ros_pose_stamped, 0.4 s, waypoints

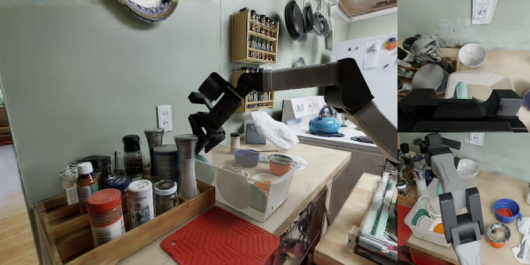R 469 362 125, 68 17 -71, 13 -98 -11, 48. Camera 23 757 312, 74 -64 -21, -65 -76 -2
pose: {position: {x: 0.4694, y: 0.3624, z: 0.1254}, orientation: {x: -0.923, y: -0.040, z: -0.374, w: 0.078}}
gripper: {position: 0.0477}

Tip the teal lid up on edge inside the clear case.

pose: {position: {x: 0.4700, y: 0.3427, z: 0.1433}, orientation: {x: -0.921, y: -0.039, z: -0.383, w: 0.055}}
gripper: {position: 0.0482}
